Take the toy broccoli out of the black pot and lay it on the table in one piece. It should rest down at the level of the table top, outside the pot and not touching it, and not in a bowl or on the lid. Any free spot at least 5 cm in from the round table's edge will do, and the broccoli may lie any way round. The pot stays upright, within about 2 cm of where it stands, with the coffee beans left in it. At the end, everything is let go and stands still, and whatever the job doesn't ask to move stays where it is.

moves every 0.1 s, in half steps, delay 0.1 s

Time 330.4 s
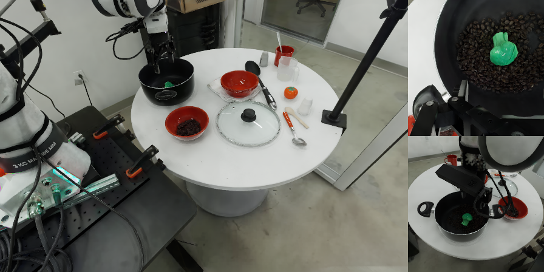C549 R452610438498600500552501585088e426462362

R504522522
R504522520
R504520520
R504518520
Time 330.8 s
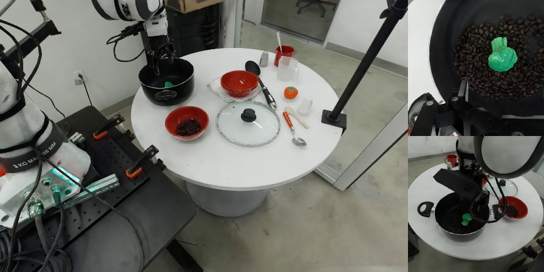C549 R451613440498600500552501585088e426464365

R507512517
R509508515
R511506513
R511504511
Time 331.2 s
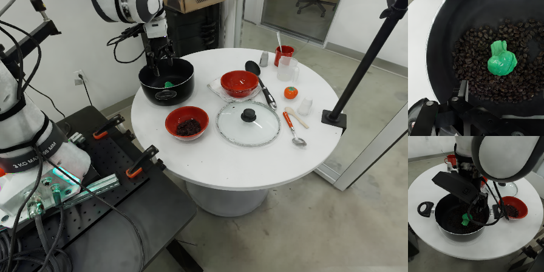C549 R450615441498600500552501585088e427465366

R511504511
R511502511
R507502509
R505502506
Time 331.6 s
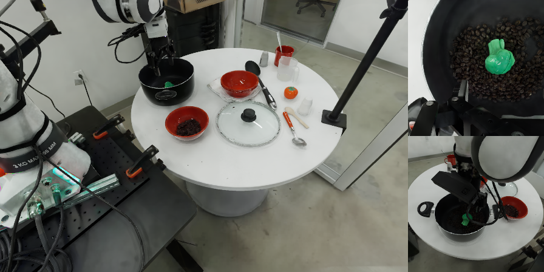C549 R451615442499600500553500585088e427465367

R502502504
hold
hold
hold
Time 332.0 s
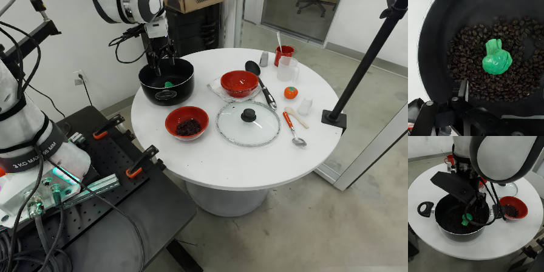C549 R452615442500600500553500585088e427466368

hold
R500528500
R498558500
R496568502
R496578504
R498572506
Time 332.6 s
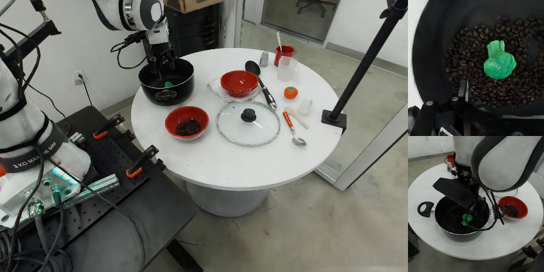C549 R451622442500600500553500585088e428469371

R499562508
R501552508
R501540508
R502532506
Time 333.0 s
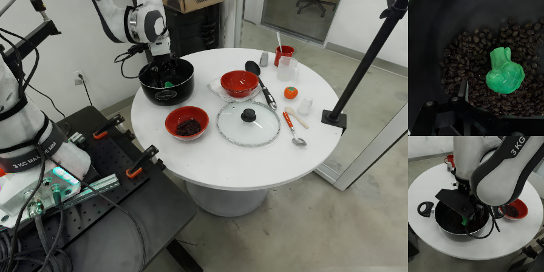C549 R451631442500600500553500585088e430475376

R502524506
R500520504
R500520504
R500516504
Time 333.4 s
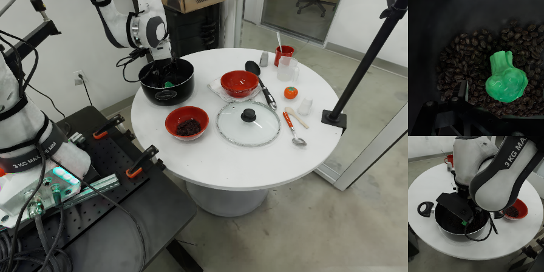C549 R451635443500600500553500585088e431478378

R500516504
R502516502
R502510502
R502506502
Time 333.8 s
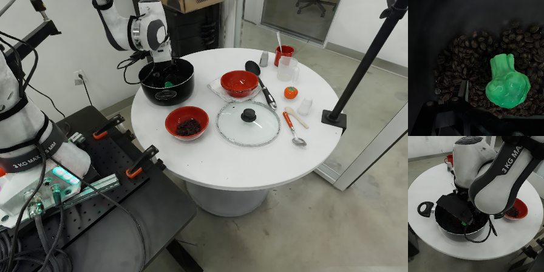C549 R451637443500600500553500585088e431480379

hold
hold
hold
hold
R500500500500502500460
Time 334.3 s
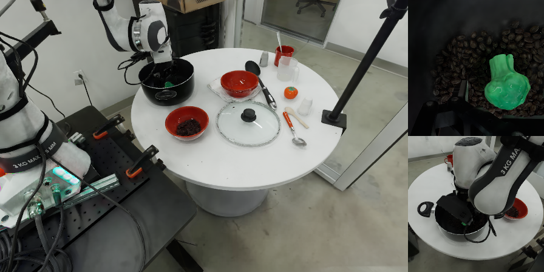C549 R451638443500600500553500585088e431481380

R500500500500502500460
R500500500500500500460
R498498500500500500460
R500498500500500500460
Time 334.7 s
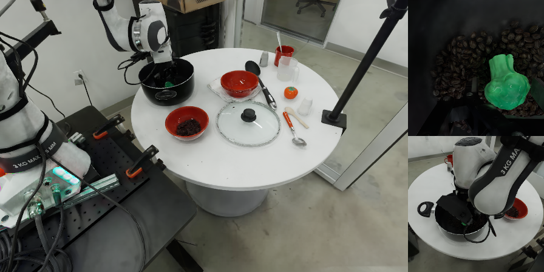C549 R451638443500600500553500585060e431481380

R500498500500500500460
R500476498500500500460
R500454500500500500460
R504416504500500500460
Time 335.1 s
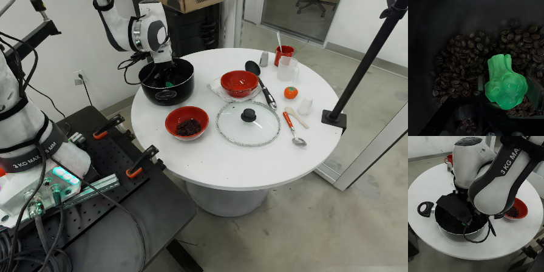C549 R451638443500600500553500585053e431480379

R508384505
R513364507
R517356509
R525362514498500506490
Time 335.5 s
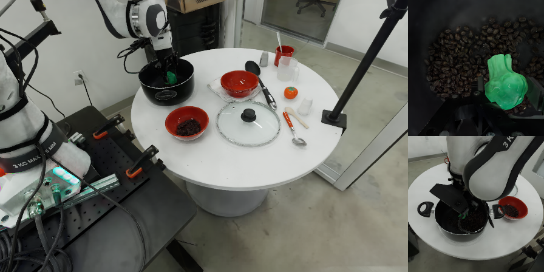C549 R455625448503600501554497584053e428474375

R532370521497498508490
R521410512497498508490
R506448502497496510490
R491478493497496510490
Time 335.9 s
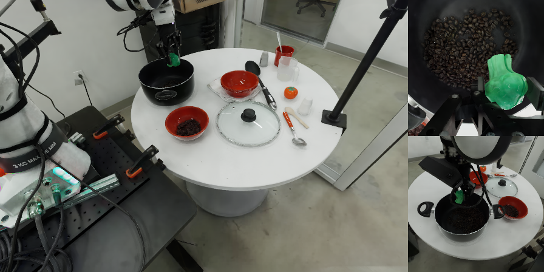C549 R461608452504600501555497584053e426466369

R485494489497496510490
R485496491497496510490
R487494491499496510490
R491494493499496508490
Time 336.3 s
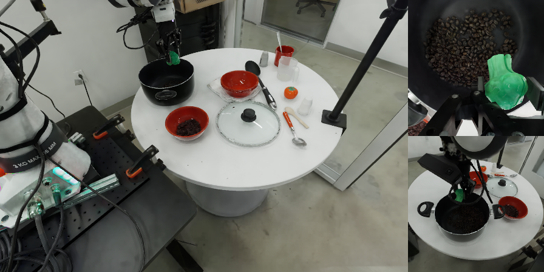C549 R460607452503600500554498584053e426466368

R496494494
R498494496
R498494498
R498494500
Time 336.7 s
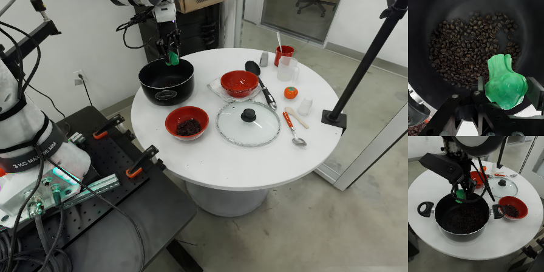C549 R459606451500600500553500585053e427466367

R498496498
hold
hold
hold
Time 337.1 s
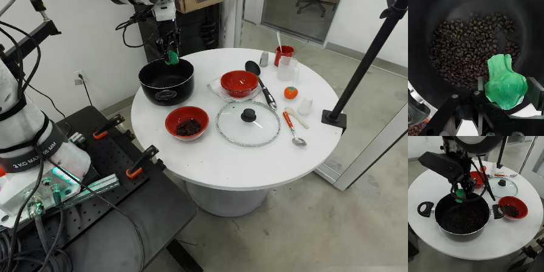C549 R459606451500600500553500585053e427466367

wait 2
R521500518
R545500540
R565500559
R560506555
R563516563
R569522570
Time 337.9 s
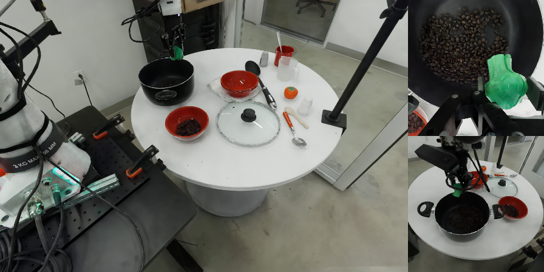C549 R465603456500600500553500585053e428467369

R576522578
R563522565
R565526567
R568528572
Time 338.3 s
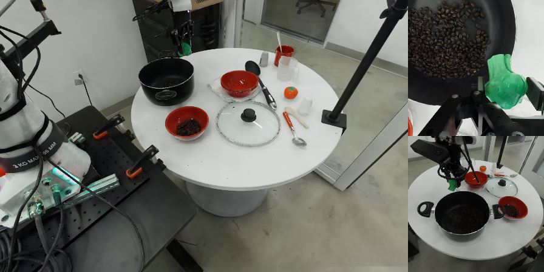C549 R473603463500600500553500585053e432473373

R578528581
R563528567
R563542567
R565556567
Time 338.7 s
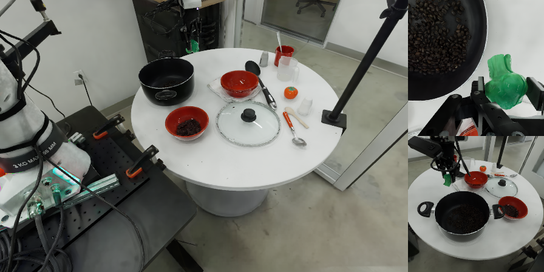C549 R482604470500600500553500585053e435481377

R570566572
R567586566
R557602559
R550612552
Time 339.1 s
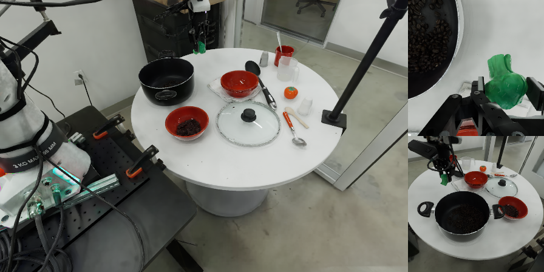C549 R489610477499600500553501585053e439492382

R537614543
R527606534
R520592528
R516576525
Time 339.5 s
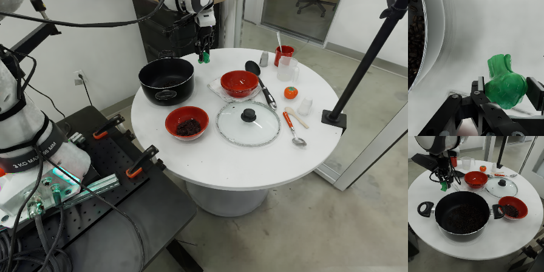C549 R493625480498600500553501585053e442506386

R514562523
R512546521
R511540519500500494490
R511538517500500494490
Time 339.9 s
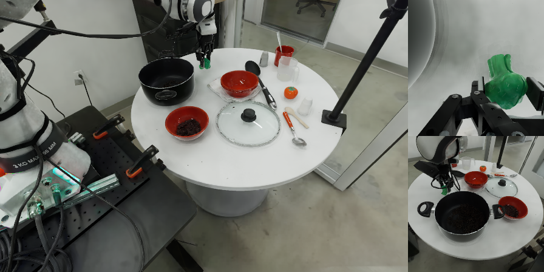C549 R493632481497600500553502585053e443513388

R511538515500500494490
R509538515500498494490
R509536515500498494490
R509534515500498494490
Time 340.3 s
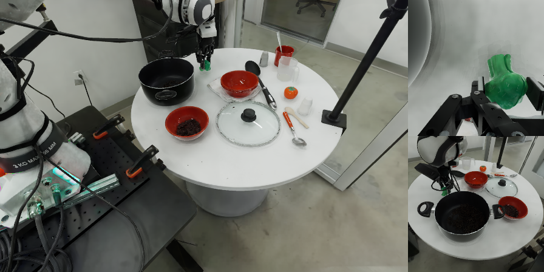C549 R493635481497600500554502584053e443516388

R509534515500500494490
R509530513500500494490
R509526513500500494490
R509522513500498494490
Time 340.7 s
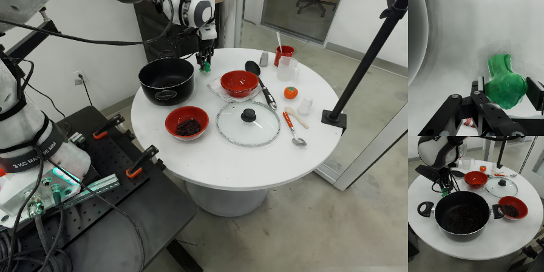C549 R494637482497600500554502584053e443518388

R509518513500498494490
R509518511500498494490
R507518511500500494490
R505518510
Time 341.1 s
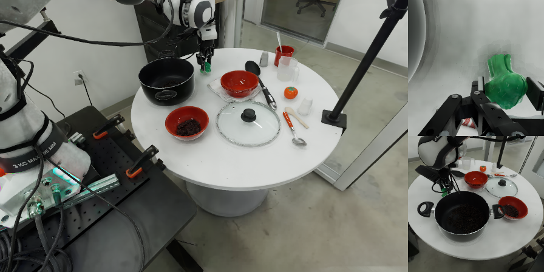C549 R494637482498600500553501585053e442519389

R503512508
R505506506
R504504504
R504504500
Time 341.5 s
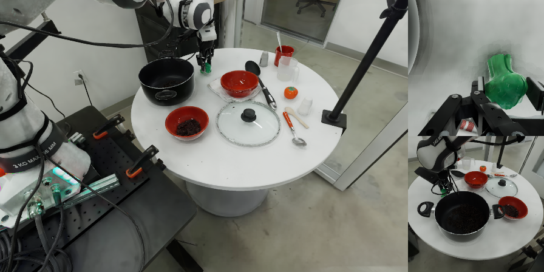C549 R494639483500600500553500585053e441522389

R502504498
R500504496
R500504496
R500504496
R500504496
R500504496
R498502496
R498502496
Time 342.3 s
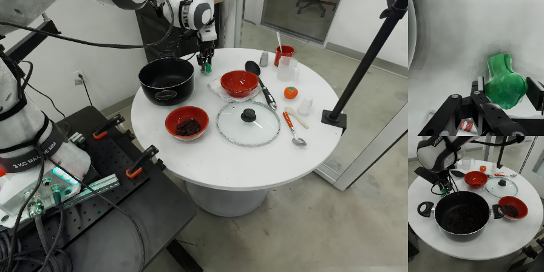C549 R495639484500600500553500585053e441522389

R498502496500500500535
R498502496500500500535
R498502496498500500535
R498496498498500500528
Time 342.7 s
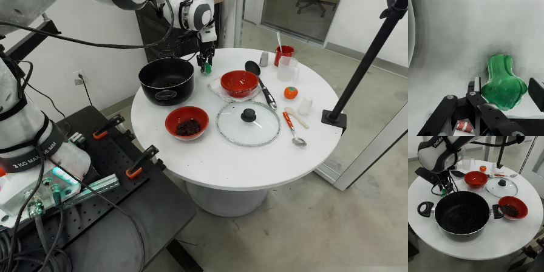C549 R495640483500600500553500584064e441522389

R500466502500498500519
R502442504500498500509
R500400502
R496366498
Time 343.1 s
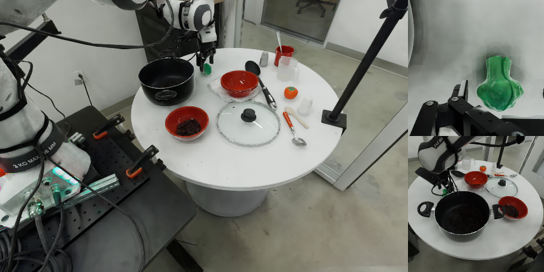C549 R495638484501600501554499584088e441521389

R491340489
R486330481494498504500
R482372476494500505500
R480422472494500505500
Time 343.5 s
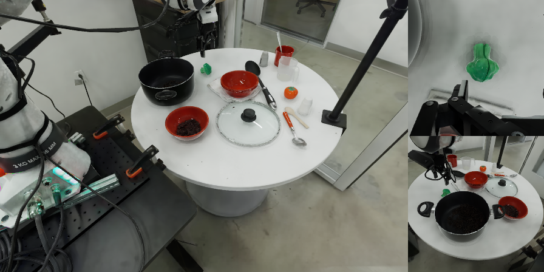C549 R497619487502600503553496584088e441510388

R480466472494500505500
R482490474494498505500
R486494479494498504500
R489490485
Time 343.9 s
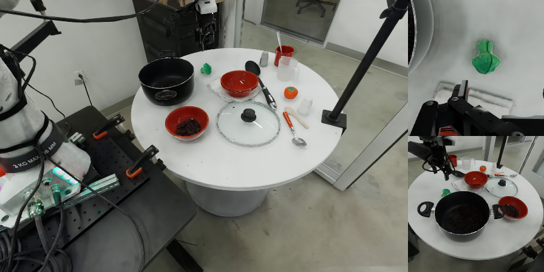C549 R496613485502600501553498584088e440504387

R491484489
R493484493
R494488496
R496494498
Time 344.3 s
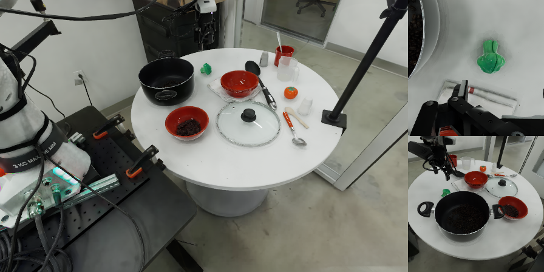C549 R495612483501600500554500584088e440502386

hold
R500504502
R500504502
R502504504
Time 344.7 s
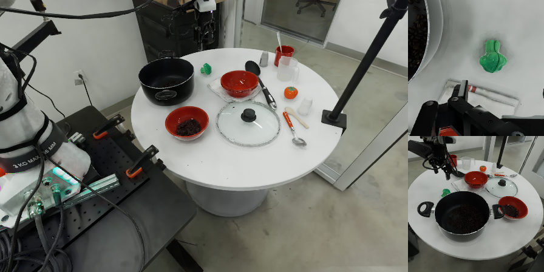C549 R494611483500600499553501584088e439501386

R502502504
R502502504
R502502504
R502502504
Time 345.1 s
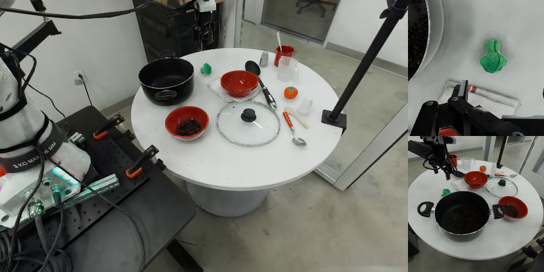C549 R494611483500600499553501585088e439501386

R504502504
R504502504
R504502504
R502502504
R502502504
R502502504
R502502504
R504502504
R504502504
R502502504
hold
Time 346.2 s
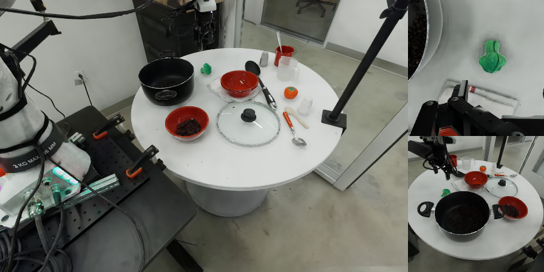C549 R495611483500600499553500585088e439502386

done
